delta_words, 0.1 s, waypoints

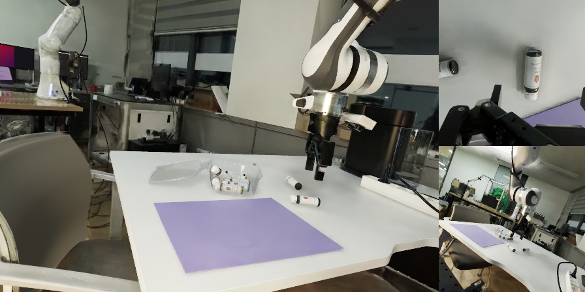R 280 188 721, 0 100 0, -5 0 -100, 88. Camera 275, 3 19 98, 99 -13 0

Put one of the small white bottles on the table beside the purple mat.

R near 1 tipaway 0 close 1
